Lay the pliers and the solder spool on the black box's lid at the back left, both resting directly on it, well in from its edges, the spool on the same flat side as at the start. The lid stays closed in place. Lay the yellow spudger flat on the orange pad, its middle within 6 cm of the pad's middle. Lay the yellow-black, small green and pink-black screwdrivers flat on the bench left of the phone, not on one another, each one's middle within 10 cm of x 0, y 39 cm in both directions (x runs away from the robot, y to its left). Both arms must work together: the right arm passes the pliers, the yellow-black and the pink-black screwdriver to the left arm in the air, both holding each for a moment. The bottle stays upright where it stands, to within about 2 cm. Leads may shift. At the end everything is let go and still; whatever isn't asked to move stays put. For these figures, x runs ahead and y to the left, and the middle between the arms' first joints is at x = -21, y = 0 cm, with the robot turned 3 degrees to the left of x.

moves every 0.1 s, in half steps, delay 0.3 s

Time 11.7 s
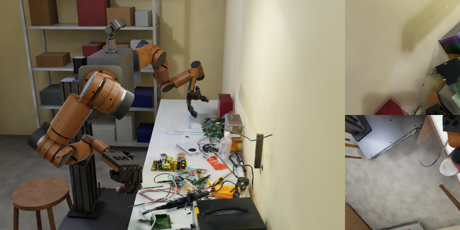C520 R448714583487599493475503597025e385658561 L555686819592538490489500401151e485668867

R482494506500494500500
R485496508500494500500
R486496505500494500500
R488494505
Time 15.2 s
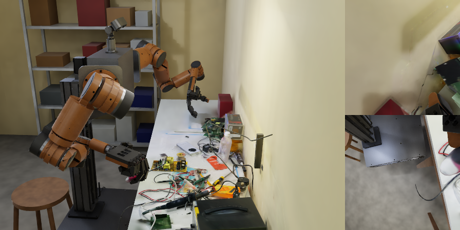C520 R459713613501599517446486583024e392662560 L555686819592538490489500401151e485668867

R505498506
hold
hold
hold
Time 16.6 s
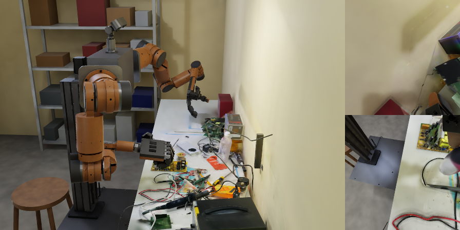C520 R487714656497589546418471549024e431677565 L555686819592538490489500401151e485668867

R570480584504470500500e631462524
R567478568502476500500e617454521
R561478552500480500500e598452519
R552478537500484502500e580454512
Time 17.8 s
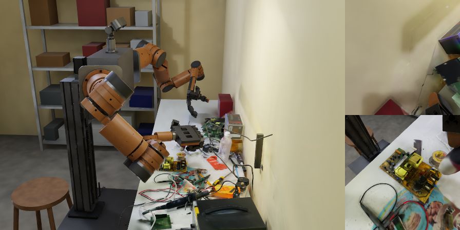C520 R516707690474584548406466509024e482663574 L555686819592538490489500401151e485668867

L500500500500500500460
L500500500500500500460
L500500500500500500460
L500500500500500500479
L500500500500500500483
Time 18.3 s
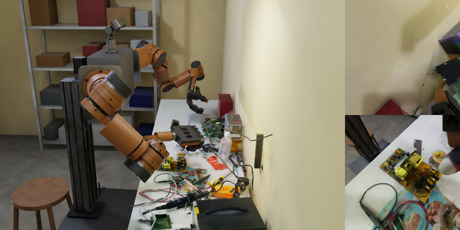C520 R516707690474584548406466509024e482663574 L555686819592538490489500401092e485668867

hold
hold
hold
hold
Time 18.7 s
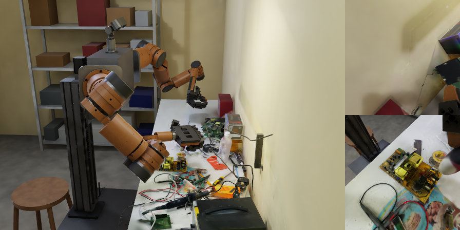C520 R516707690474584548406466509024e482663574 L555686819592538490489500401054e485668867

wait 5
L502500498e500500500
L505502491e504500498
L512502481498496502500e505502493
L517502470496494502500e509502491
L520502462496494502500e511502489
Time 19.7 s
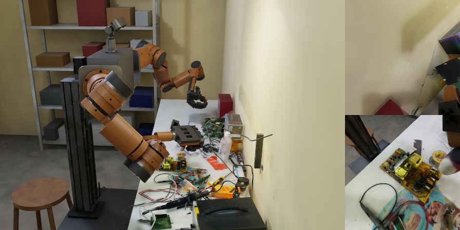C520 R516707690474584548406466509024e482663574 L555686818592538490489500401054e485668867

L526504453494494505500e517500486
L529504443494494505500e519500484
L530502435495492507500e520500482
L529500427493490507500e522498482
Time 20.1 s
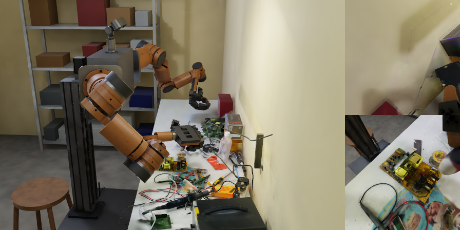C520 R516707690474584548406466509024e482663574 L559687811592540493493498400054e487668865

L528498419493490507500e522498480
L526498411491490509500e526496477
L523496405491490509500e526494477
L517494402491490509500e528492477
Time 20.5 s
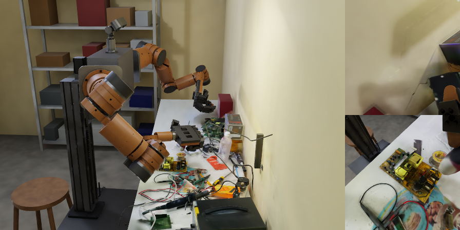C520 R516707690474584548406466509024e482663574 L566687797590544498501493400054e491668861

L510490397491490509500e528492475
L506488393491490511500e530488475
L498484392489490511500e532486477
L490482393489490511500e530484479
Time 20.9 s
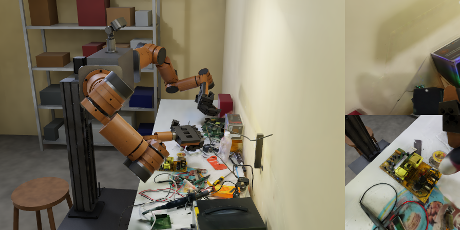C520 R516707690474584548406466509024e482663574 L570687776586551502511486402054e497667856

L482482393489490511500e532482479
L474482396489490511500e532478479
L464480399489492513500e532476479
L459478404489494513500e534474481
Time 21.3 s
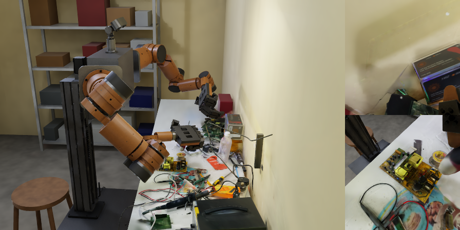C520 R516707690474584548406466509024e482663574 L569683753581559505521480404054e503664851

L453480412489492513500e532470483
L446482421489492513500e531470487
L441482427489494511500e531468487
L440482436487496511500e531464489
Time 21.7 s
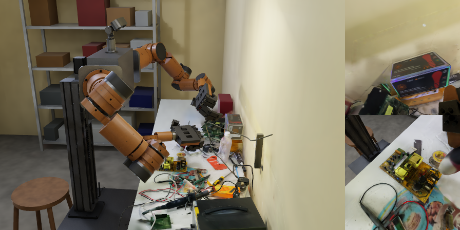C520 R516707690474584548406466509024e482663574 L561679732573568506531474408054e510659847

L437484446487496513500e531462491
L435488456489496515500e529462491
L436488464489496511500e529460491
L439490474489496511500e527460493
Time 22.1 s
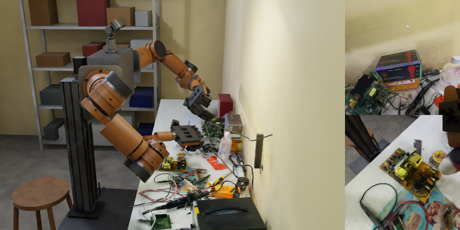C520 R516707690474584548406466509024e482663574 L549676717565576502539469413054e517652845

L440492482489498513500e526458496
L445492489489498513500e524458496
L445496497491498513500e524454498
L458490504489496507500e528446497
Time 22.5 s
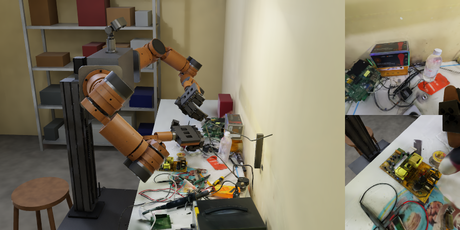C520 R516707690474584548406466509024e482663574 L536673710557582498545466417054e523643844

L457494510491498509500e522456498
L459498512493500513500e516460498
L467496515491498509500e516462498
L472496519491498509500e514464501
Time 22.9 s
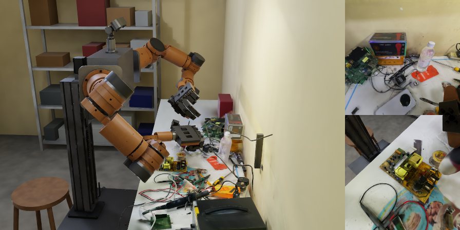C520 R516707690474584548406466509024e482663574 L525672710549587492550464422054e527634843

L474496521493500509500e512464501
L482494520495500507500e510468501
L484494520495500507500e508472501
L488494517494500505500e506476501
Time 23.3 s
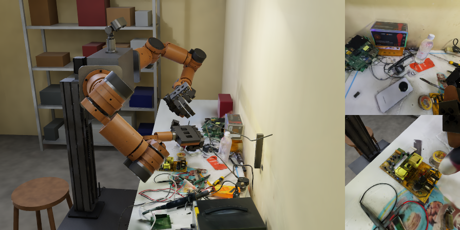C520 R516707690474584548406466509024e482663574 L518671713542590486554463425054e530626843

L489496515496500502500e506480499
L493496513498500504500e504484500
L495498509e502488500
L499498506498500500500e502494500
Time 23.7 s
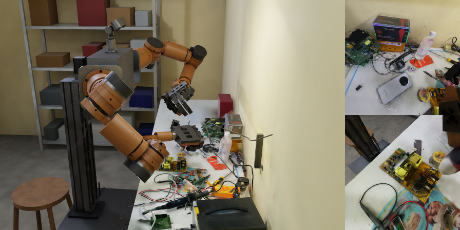C520 R516707690474584548406466509024e482663574 L514669717538591483556462426054e532621843

Le500498498
hold
hold
hold
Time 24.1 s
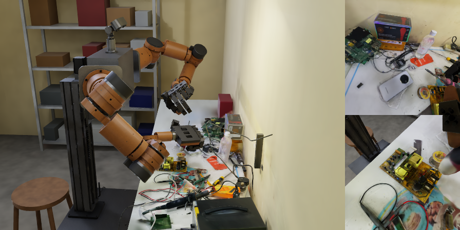C520 R516707690474584548406466509024e482663574 L513669719536591481557463427054e533618843

hold
L504506496498498498500e499510494
L514524483493494495500e498532478
L523544470489490489500e492556461
L519556464482488484500e483578447
L503562464478490482500e470592441
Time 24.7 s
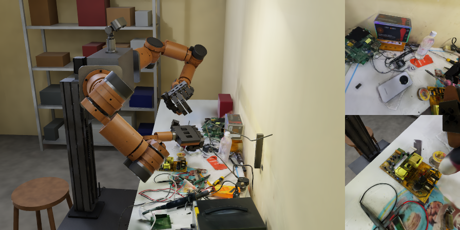C520 R516707690474584548406466509024e482663574 L515670718538590480557460428054e532621842

L481560466476492480500e458596440
L463550471476492480500e450592441
L452538481478496484500e447580451
L453526488483498490500e454560464
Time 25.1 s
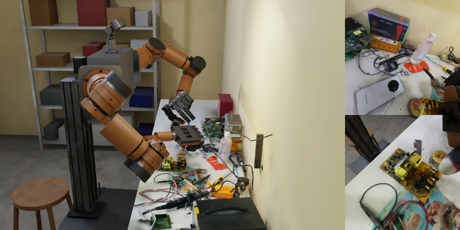C520 R516707690474584548406466509024e483663574 L518681710551581471556443440054e528636831

L467514493489498495500e470536479
L484506498e487514491
L498502500
hold
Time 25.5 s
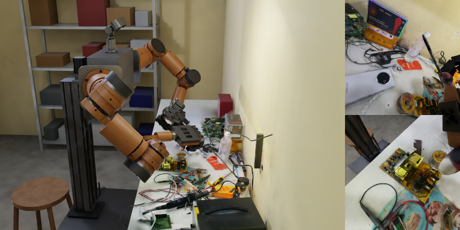C520 R516707690474584548406466509024e483663574 L509688707561570462551429451054e518651822

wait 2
L506506495e498502496
L521522486e492508485
L538538476498496500500e484514475
L546544473498494500500e477518468
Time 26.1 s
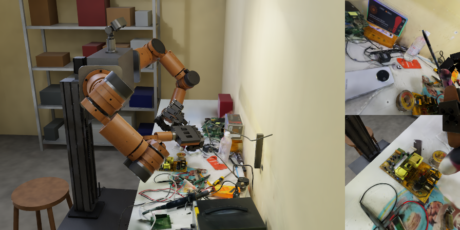C520 R516707690474584548406466509024e483663574 L508689706561569461551429452054e517653820

L540542478e479516472
L527526487e486510481
L510510495e493504491
hold
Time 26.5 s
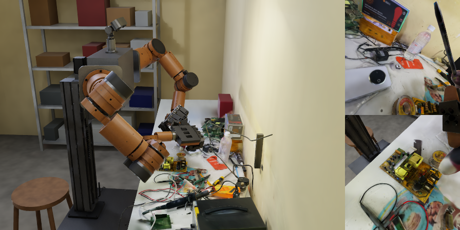C520 R516707690474584548406466509024e483663574 L516697702561569462553429454054e514655816

hold
hold
hold
L500500500500498500464
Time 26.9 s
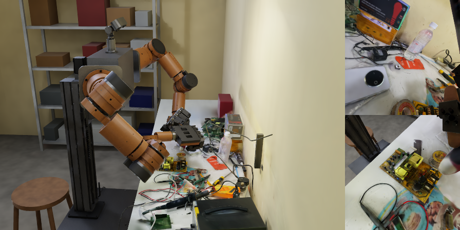C520 R516707690474584548406466509024e483663574 L519699701562569462553428454054e513656814

L500500500500498500464
hold
hold
hold
hold
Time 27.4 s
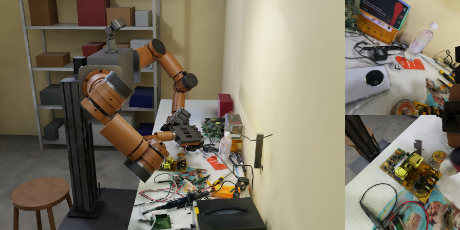C520 R516706690474584548407466509024e483663574 L519699701562569463553428454019e513656814

hold
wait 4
R500500500500498500531
R500500500500498500531
R500500500500500500510
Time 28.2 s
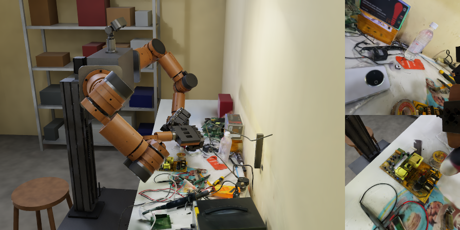C520 R516706690474584548407466509024e483663574 L519699701562569463553428455019e513656814

hold
hold
hold
hold
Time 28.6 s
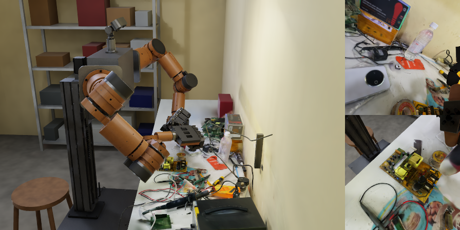C520 R516706690474584548406466509055e483663574 L519699701562569463553428455019e512656814

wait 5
L500512520499500506500e499502514
L497540577499498526500e499510550
L492572645496492547500e497512595
L483586703496486561500e488510626
L473580738496482567500e484496644
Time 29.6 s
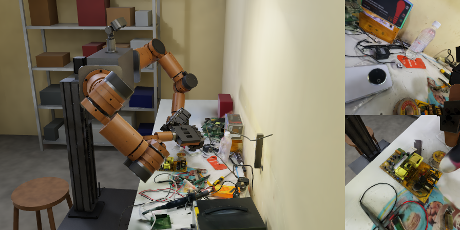C520 R516706690474584548406466509054e483663574 L518701705558572462557431455019e512657818

L468558746498478564500e480480643
L468534728499474554500e478470627
L474516683500476540500e481468596
L483506612500486524500e489476557
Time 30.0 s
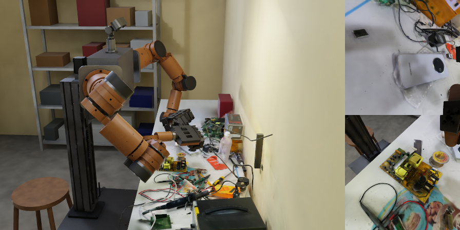C520 R516706690474584548406466509054e483663574 L514716748524590463586463466019e510657843

L494502543503494508500e496488522
L499500508
hold
hold
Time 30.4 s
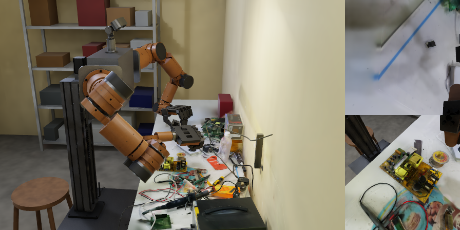C520 R516706690474584548406466509054e483663574 L509719780505593464597486479019e507652861

hold
L508518517498494504500e486510503
L518556557495476513500e455530510
L519578591495464515500e429544515
L508562582499472508500e439532514
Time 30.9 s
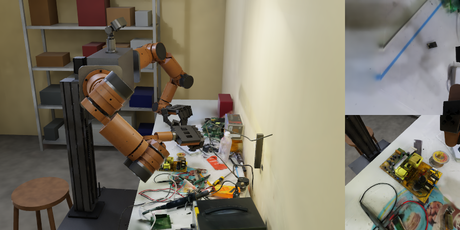C520 R516706690474584548406466509054e483663574 L510720781505593464597487480019e505653862

L500526538500488502500e473514507
L499506508
hold
hold
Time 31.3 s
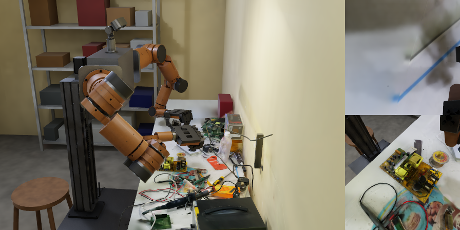C520 R516706690474584548406466509054e483663574 L513732796505593462600494500019e495659864

hold
R500500500500500500514 L496498498500500502523
R500500500500500500514 L490498499500500502523
L494490501500500500507
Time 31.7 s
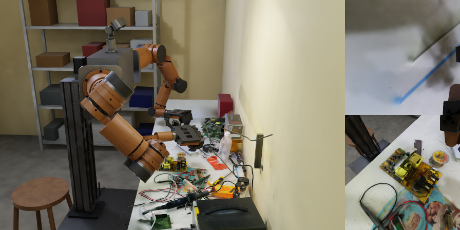C520 R516706690474584548406466509054e483663574 L513732796505593462600494500019e495659864

L498482500
L500482500
L500484500
L500486500
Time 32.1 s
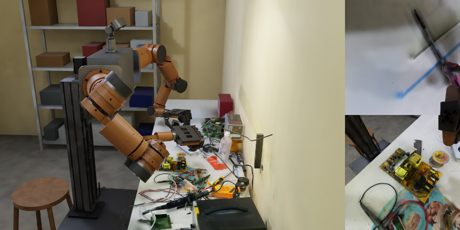C520 R516706690474584548406466509068e483663574 L511731796505593463600495500042e495659864

L500488500
L500488500
L500488500
L500490500
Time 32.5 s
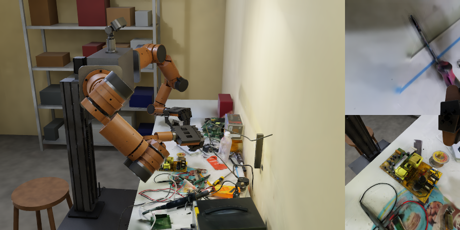C520 R516706690474584548406466509068e483663574 L511727796505593462600495500041e497657865

L500492500
L500492500
L500494500
L502494502
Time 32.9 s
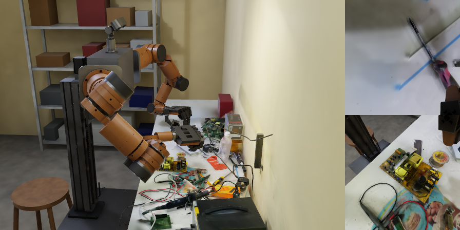C520 R516706690474584548406466509068e483663574 L511725796505593462600495500041e498656866

L502494502
L500494500
L500496500
L500496500e495496511
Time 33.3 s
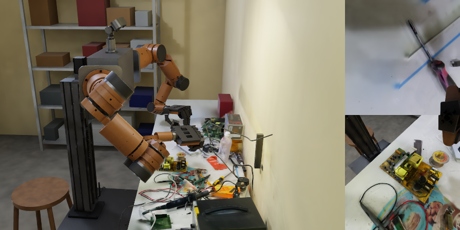C520 R516706690474584548406466509068e483663574 L511724796505593462600495500041e498655867

L500494500e495494511
L500494502
L500496500
L500496500
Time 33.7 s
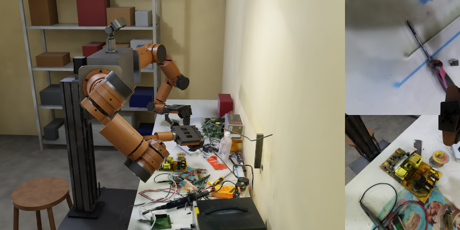C520 R516706690474584548406466509068e483663574 L511723796505593462600495500041e498654868

L500496500
L500496500
L500494500
hold
